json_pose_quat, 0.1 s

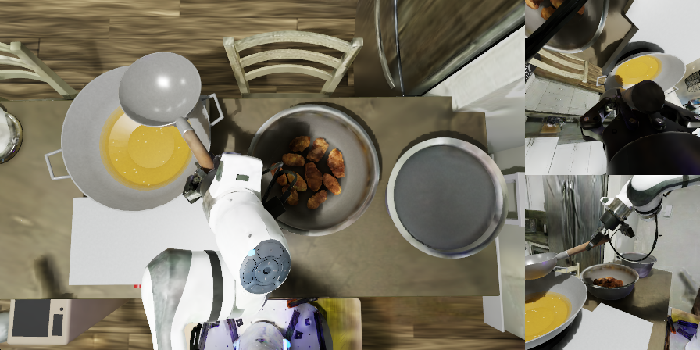R 548 108 347, 50 36 -79, -57 82 2, 31. Camera 454 -13 1011, 10 1 -99, -1 -100 -1
{"arm": {"position": [0.548, 0.108, 0.347], "rotation": [0.306, -0.279, 0.904, 0.103], "gripper": 0.031}}

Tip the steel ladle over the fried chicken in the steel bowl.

{"arm": {"position": [0.531, 0.102, 0.373], "rotation": [0.347, -0.155, 0.924, 0.047], "gripper": 0.000}}
